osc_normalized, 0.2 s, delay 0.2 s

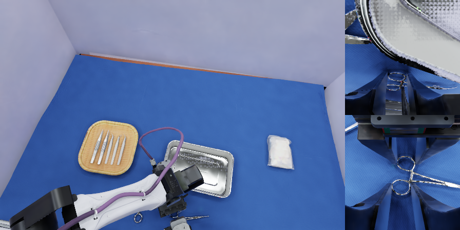R 121 -17 19, 75 39 -54, 47 -88 1, 28. L 170 0 12, -4 -3 -100, 46 -89 1, 28. Camera 143 -1 749, 45 7 -89, 17 -99 0

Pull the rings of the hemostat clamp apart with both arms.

[-0.027, -0.025, 0.001, 0.004, -0.002, 0.129, 0.52, 0.016, 0.002, 0.002, -0.001, 0.002, -0.058, 0.51]
